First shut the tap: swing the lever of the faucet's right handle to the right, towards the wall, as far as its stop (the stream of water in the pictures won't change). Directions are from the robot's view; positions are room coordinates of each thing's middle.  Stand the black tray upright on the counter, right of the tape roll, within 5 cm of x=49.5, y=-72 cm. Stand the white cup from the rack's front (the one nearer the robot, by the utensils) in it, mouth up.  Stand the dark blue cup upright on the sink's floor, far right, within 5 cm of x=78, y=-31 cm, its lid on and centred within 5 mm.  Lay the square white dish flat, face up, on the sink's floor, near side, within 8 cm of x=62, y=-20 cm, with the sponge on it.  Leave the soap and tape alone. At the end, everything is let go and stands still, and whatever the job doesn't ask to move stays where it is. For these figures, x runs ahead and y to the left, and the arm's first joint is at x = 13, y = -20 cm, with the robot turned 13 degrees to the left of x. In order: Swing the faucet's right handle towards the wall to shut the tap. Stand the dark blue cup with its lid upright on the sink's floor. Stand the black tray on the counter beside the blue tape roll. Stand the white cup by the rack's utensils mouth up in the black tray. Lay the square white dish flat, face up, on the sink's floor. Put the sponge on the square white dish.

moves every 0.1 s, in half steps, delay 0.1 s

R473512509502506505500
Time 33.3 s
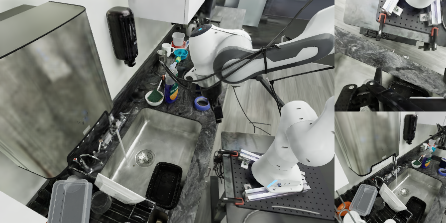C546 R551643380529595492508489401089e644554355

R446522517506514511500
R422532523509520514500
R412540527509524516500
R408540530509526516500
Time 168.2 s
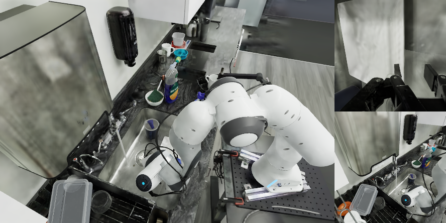C546 R498747380522576561474565429040e550598346

R504498500
hold
hold
hold
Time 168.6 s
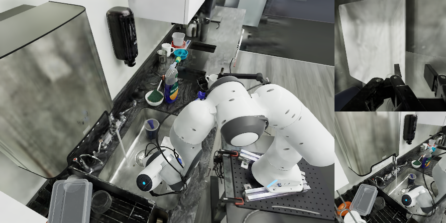C546 R499747380522576561474565428040e550597346

hold
R491480507499502502500
R481458514497504503500
R472428549495506507500
R468408580492508510500
R470400607491512512500
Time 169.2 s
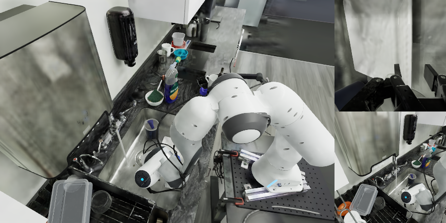C546 R494740385520577561471564429040e552593349

R473400621488512513500
R476406624488512514500
R480412621488512514500
R478418618488512513505
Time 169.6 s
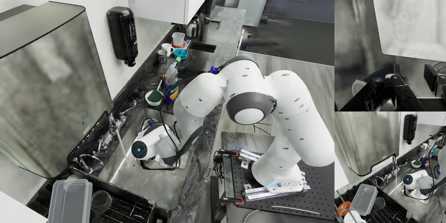C546 R489725406517581557462558429040e558584358

R477420618488512513505
R475422617488510514512
R467424620488510514509
R464424623488512514522
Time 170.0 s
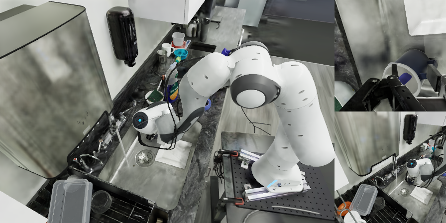C546 R487712425514584552453552428054e563579366

R458424626490512515515
R461440614490510513529
R464456602493510512520
R468468591494508510517
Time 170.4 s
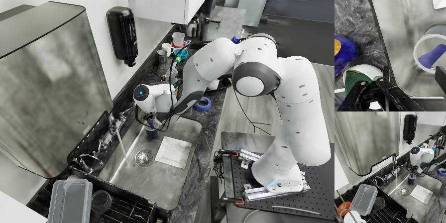C546 R483700444510587549446546430075e567576373

R470484564494506509511
R472488564495506507500
R471492568495506507500
R470492574495506507500
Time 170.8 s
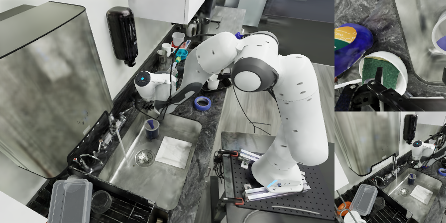C546 R482695454508588548441542431087e568577377

R471496572495506507500
R473504552494504504500
R473508541494502504500
R471510534494502504500
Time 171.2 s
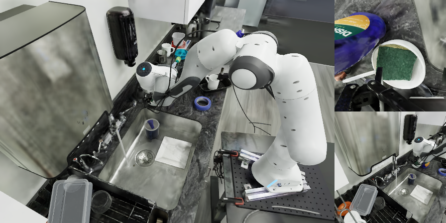C546 R482692464506588547438540432087e568578380

R470510531495502502500
R471510529
R473510526495502502500
R476512523
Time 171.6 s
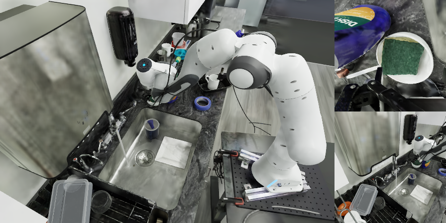C546 R480690468505588547437539433087e568579382

R477512521495502502500
R479512520495502502500
R478512517493502501500
R478514511494500500500
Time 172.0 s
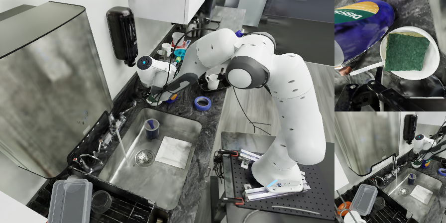C546 R480689471505588546436538434087e568580383

R478516506
R480518503
R481520499
R481520499
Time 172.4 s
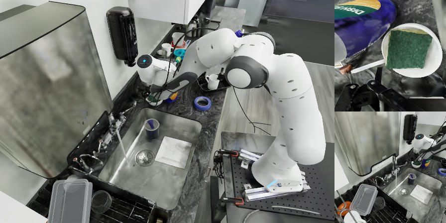C546 R480689472504588546436538433087e568581384

R483518500
R485516500
R490510504
R494502504
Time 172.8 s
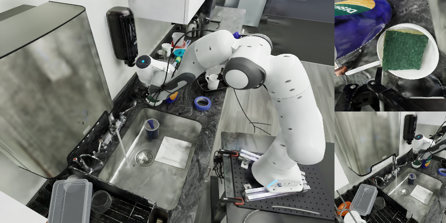C546 R478692471505590544436537432086e567582385

R497498501
R500496500
R501496496
R503496497
